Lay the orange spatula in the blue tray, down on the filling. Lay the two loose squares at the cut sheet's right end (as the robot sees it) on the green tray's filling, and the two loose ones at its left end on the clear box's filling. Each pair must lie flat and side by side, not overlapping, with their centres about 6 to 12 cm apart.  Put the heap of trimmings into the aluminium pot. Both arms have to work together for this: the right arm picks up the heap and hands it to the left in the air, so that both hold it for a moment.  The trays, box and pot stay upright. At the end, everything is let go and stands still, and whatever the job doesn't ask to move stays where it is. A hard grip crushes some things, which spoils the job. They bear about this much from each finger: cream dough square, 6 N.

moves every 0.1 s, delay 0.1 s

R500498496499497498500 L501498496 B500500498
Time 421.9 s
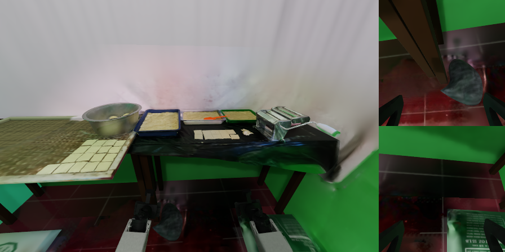C526 R584685370506560580599484505089e583655218 L445687367492562578599513500089e456655216 E500527

R501495493499494496500 L500496492
R502489487498489492500 L502492484500501499500
R506488480496485489500 L503492477
R508486474495481486500 L503489470500501498500
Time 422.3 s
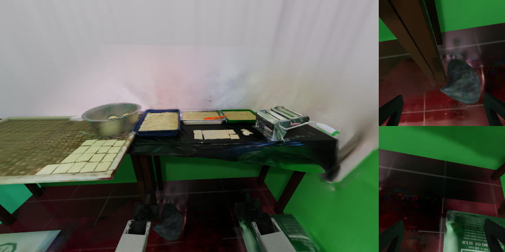C526 R582681367500561579596479516089e591654216 L447684364493562578599513499089e456655212 E500527

R509483472495479484500 L504487465
R508480469495476482500e579470488 L504485461500501498500
R506478465494473481500e585462491 L505485460
R506476462493471479500e591453494 L505484460500501497500
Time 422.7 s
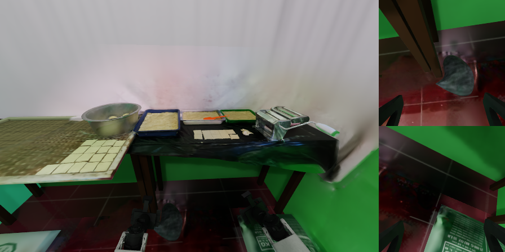C526 R583676359492565576586466538089e611648212 L450678350495562578599510498089e456654200 E500527

R507474459492469477500e595444498 L505483460
R506472455492466476500e598434502 L505483460500501498500
R506470452491464474500e600424506 L506484460500501498500
R507469448490461472500e600415510 L506485460500501497500
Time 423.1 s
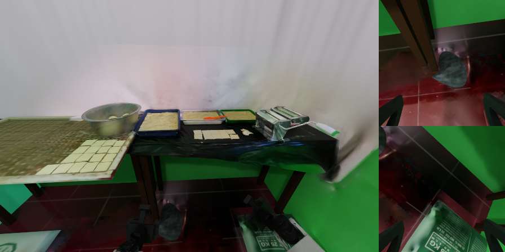C526 R584671353487569571572457555089e628640212 L453671337498562578600507496089e457652187 E500527

R506467444490458471500e599406514 L506484460
R507465441489456469500e596397518 L506484459500501498500
R507464438488454467500e592390521 L506483460500501497500
R508463434488452466500e587384524 L505484461
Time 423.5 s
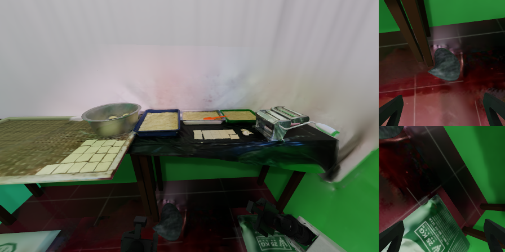C526 R584664344481575564546449573089e647625214 L457663320502562579600504495089e459646170 E500527

R509461432487450464500e581379527 L505484462500501498500
R510461432488451464500e573380527 L505487467
R512462433488452465500e564383527 L503490472500501498500
R512465440489457468500e553395525 L502492481
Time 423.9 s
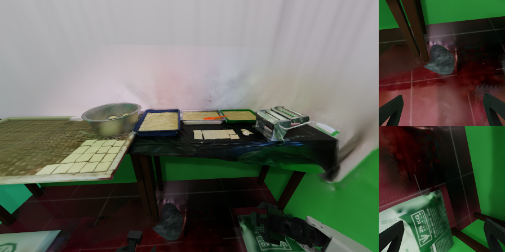C526 R584659333479581554515448584089e661608218 L459657306505562578600501493089e460638157 E500527

R513469447490463471500e543407522 L501494487
R513476458492471476500e532426517 L500497494e494495493
R512482470494479482500e522445512 L499498498e493498498
R510488483497488489500e513465507
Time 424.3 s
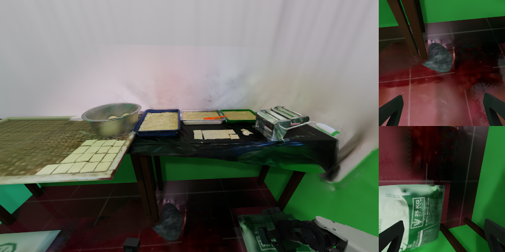C526 R585653321482589542480455587089e670591222 L460655302506562578600499494089e460635152 E500527

R506493496500496496500
R502499502
hold
hold
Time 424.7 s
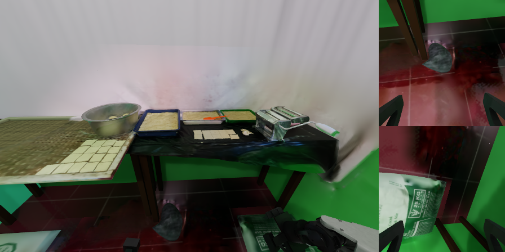C526 R587650319485590540470457585089e673582224 L460655302506562578600499493089e460635151 E500527

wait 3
R501493500e500493500 L500493500e500494501
R500486500e500486500 L500486500e500487501
R500480500e500480500 L500481500e500481501
R500478500e500478500 L500478500e500478501
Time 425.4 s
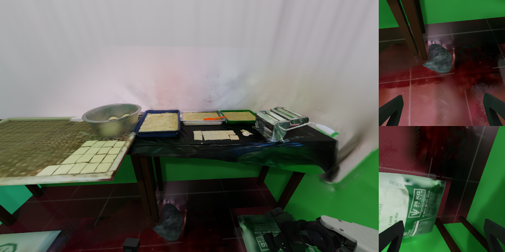C526 R587649319485590540470457585089e673582224 L460654302506562579600499493089e459634151 E500527

R500478499e500478500 L500478500e500478501
R500477500e500478500 L500478500e500477501
R500477500e500478500 L500478500e500478501
R500478499e500477500 L500478500e500478501
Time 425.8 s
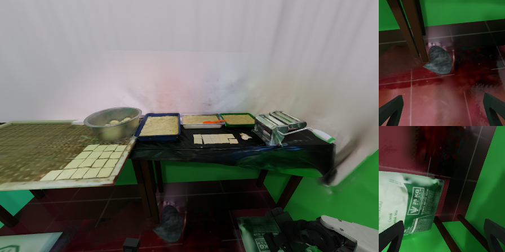C528 R586654316485590541471457585089e672587220 L459659299506562579600499493089e457639149 E500527

R500478499e500477500 L500479500e500478501
R500478499e500478500 L500478501e500478501
R500477500e500478500 L500478500e500477501
R500478499e500477501 L500478500e500477501
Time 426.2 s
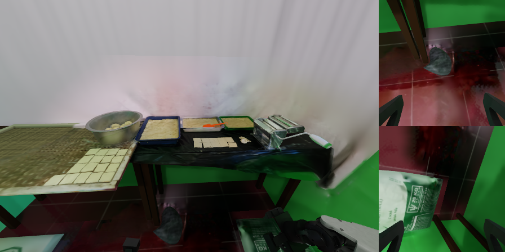C527 R586652315486590541472457586089e670585219 L459657301507561579600499492089e455637150 E500527

R500478499e500477501 L500478500e500478501
R500477500e500478501 L500479500e500478501
R500477500e500478501 L500479500e500478501
R499477500e500478501 L500478500e500478501
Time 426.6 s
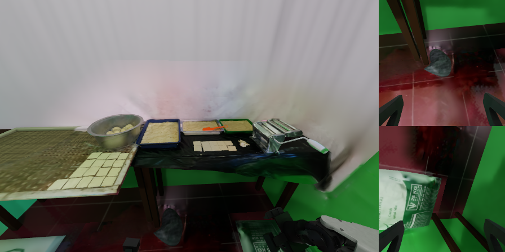C528 R585653314486590541471457586089e671586218 L458658299506561579600499492089e455638148 E500527

R499477500e500478501 L500478500e500477501
R499477500e500478500 L500478500e500477501
R500477500e500478500 L500478500e500478501
R500477500e500477500 L500478500e500478501
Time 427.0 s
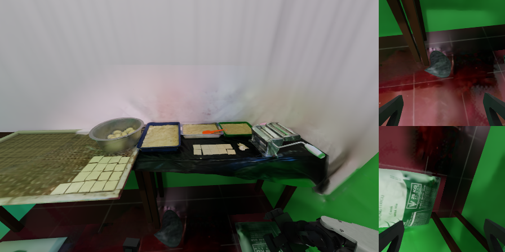C527 R582655313485590540471457586089e668588218 L455660297506561579600499493089e453640146 E500527

R500478500e500477500 L500478501e500478501
R500477500e500477500 L500478500e500478501
R501476501e500478500 L500478500e500478501
R501477500e500478500 L500479500e500478501
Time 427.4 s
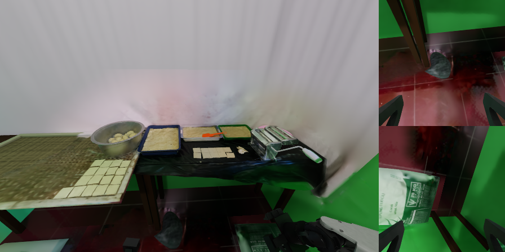C527 R586653313486590540472457586089e671585216 L459657299507561579600499491089e455637149 E500527

R500477500e500478500 L500478500e500478501
R499479498e500478501 L500478500e500478501
R499479498e500478501 L500478500e500477501
R500478499e500477501 L500478501e500477501
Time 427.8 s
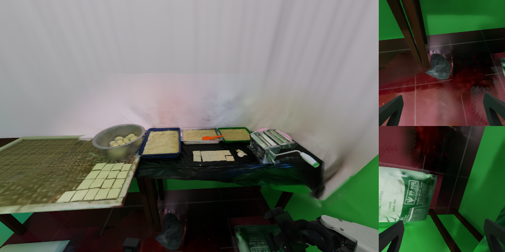C528 R585652314486590541471457586089e670585218 L458657299507561579600499492089e455637148 E500527

R500477500e500478500 L500478501e500477501
R500477500e500478501 L500478500e500478501
R500477500e500478501 L500478500e500478501
R500477500e500478501 L500479500e500478501
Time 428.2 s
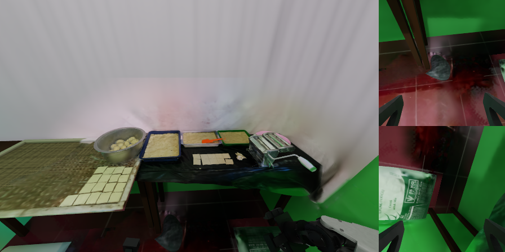C527 R586652317486590541472457586089e670584220 L459656303507561579600499491089e454636153 E500527

R500477500e500478501 L500478500e500478501
R500477500e500478501 L500478500e500478501
R500477500e500478501 L500478500e500478501
R500478500e500478501 L500478500e500477501
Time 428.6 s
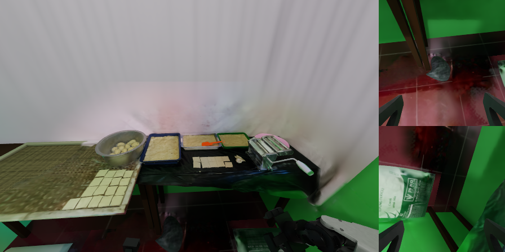C528 R587654315485590541471457585089e673587219 L460659298506561579600499493089e459639148 E500527

R500478500e500478501 L500478501e500477501
R499477500e500478501 L500478501e500477501
R500477500e500478501 L500478500e500478501
R500477500e500478501 L500478500e500478501
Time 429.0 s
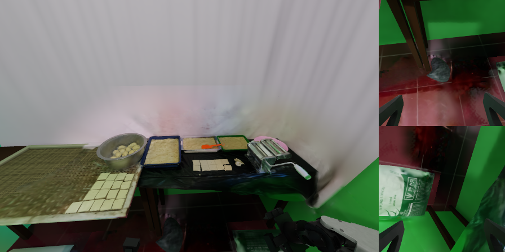C528 R583653313486590540471457586089e669586218 L456658298506561579600499492089e454638147 E500527

R500477500e500478500 L500479500e500478501
R500477500e500478501 L500479500e500478501
R500477500e500477501 L500479500e500478501
R500477500e500478501 L500479500e500478501
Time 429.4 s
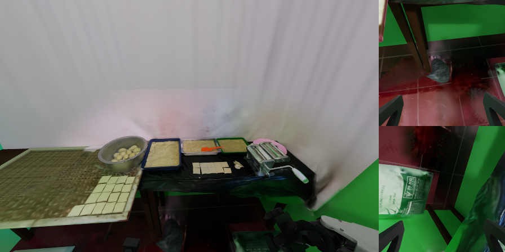C527 R585656313486590540471457586089e670589217 L458661298507561579600499492089e455641147 E500527

R500477500e500478500 L500478500e500477501
R500478499e500478500 L500478500e500477501
R500477500e500477501 L500478500e500477501
R500477500e500477501 L500478500e500478501
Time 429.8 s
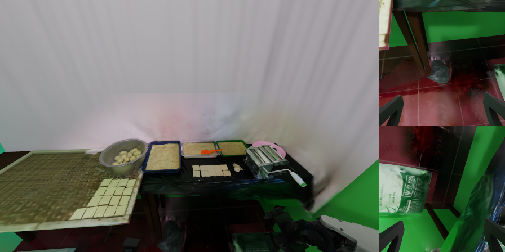C527 R586652319485590541471457585089e672585223 L459657302506561579600499493089e457637152 E500527

R500477500e500478501 L500478500e500478501
R499478500e500478500 L500478500e500478501
R499478499e500478500 L500478501e500477501
R500477500e500478500 L500478500e500477501
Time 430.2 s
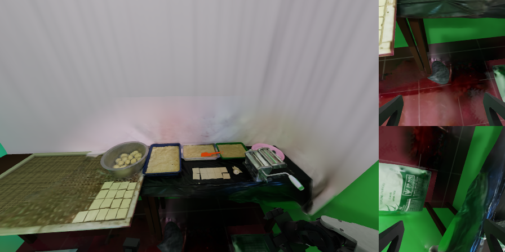C527 R586651315485590540471457586089e672584220 L459656300506561579600499493089e457636149 E500527

R500476501e500477500 L500477500e500478501
R500477500e500478501 L500477501e500478501
R500478499e500477500 L500477501e500478501
R500477500e500477500 L500477500e500478501
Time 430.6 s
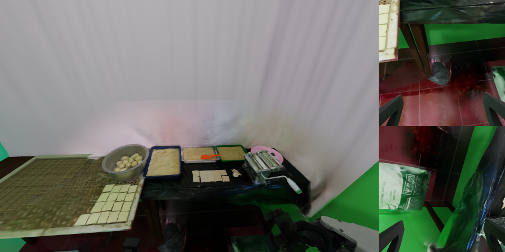C527 R585648312486590540471457586089e671580216 L458652296506561579600499492089e456633146 E500527

R500477500e500478501 L500477500e500478500
R500483500e500484500 L500484501e500484501
R500490500e500491500 L500491501e500491501
R500496500e500496500 L500496501e500496501
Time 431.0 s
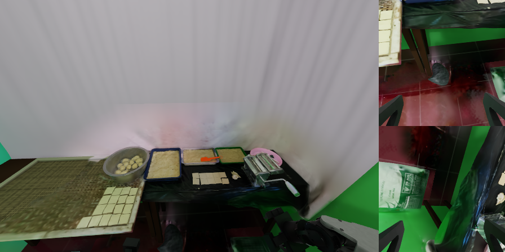C527 R587652317485590541471457585089e673585221 L460657300506561579600499493089e458637149 E500527

Re500498500 L500497500e500497500
Re500498500 L500498500e500497500
Re500498500 Le500497500
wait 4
E500642
E500642
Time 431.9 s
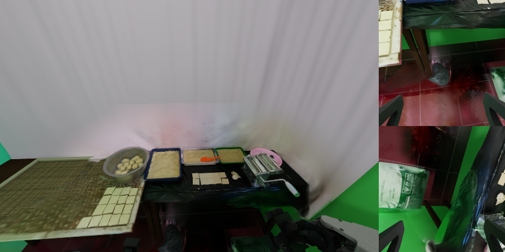C527 R587652316485590540471457585089e673585221 L460657300506561579600499493089e458637149 E500530

E500597
E500524
hold
hold
